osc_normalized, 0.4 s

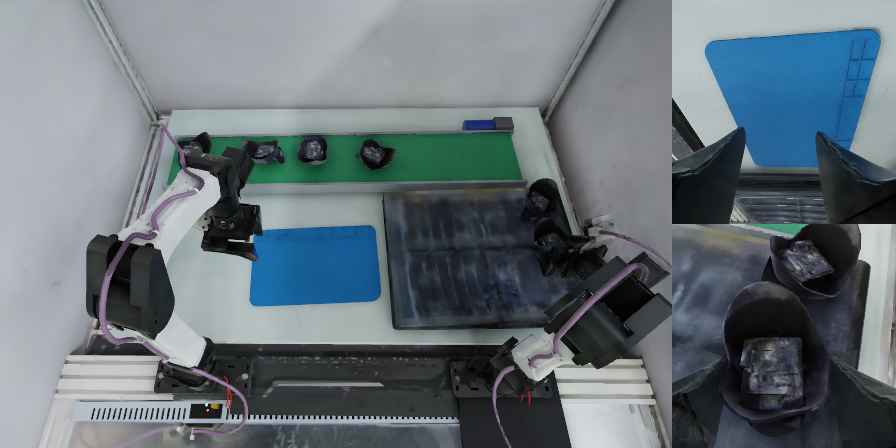R 281 -453 85, 92 30 -25, 31 -95 3, 76. L 257 211 122, -3 5 -100, 100 -5 -4, 56. Camera -173 9 950, 50 2 -86, 1 -100 -2

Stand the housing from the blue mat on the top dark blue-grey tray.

[0.000, 0.004, -0.001, 0.000, -0.005, 0.005, -1.00, 0.000, 0.000, 0.000, 0.000, 0.000, 0.000, -0.33]
